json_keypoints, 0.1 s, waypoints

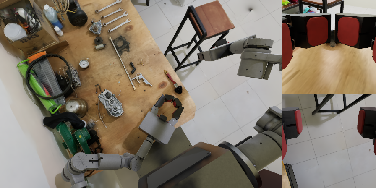R 439 -497 227, 26 -30 -92, -23 -94 24, 106. L 328 -224 87, 45 -86 -25, -89 -46 -5, 2. Camera 292 40 1056, 15 -9 -98, -49 -87 1
{"right": {"points": [407.4, -460.9, 336.7, 453.1, -437.8, 211.3, 424.0, -556.3, 242.0]}, "left": {"points": [273.6, -121.1, 117.2, 318.3, -228.6, 86.3, 337.5, -218.8, 87.4]}}

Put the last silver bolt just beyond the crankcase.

{"right": {"points": [407.4, -460.9, 336.7, 453.1, -437.7, 211.3, 424.0, -556.4, 242.0]}, "left": {"points": [273.5, -119.9, 113.8, 319.0, -227.0, 83.0, 336.8, -217.9, 83.9]}}
